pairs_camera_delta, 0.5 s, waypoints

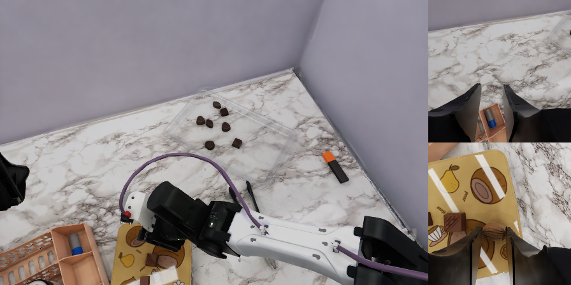R -130 214 648, -71 27 65, 17 -83 53, 29. L -350 48 474, -14 -54 83, 99 -13 8, 30. Camera 765, 0 -53 -85

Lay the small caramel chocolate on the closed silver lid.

R: position x=-2 y=+10 z=+12 rotation rx=-0.7 ry=+0.2 rz=-0.7 grip=-14 | L: position x=+0 y=+0 z=+0 grip=-1
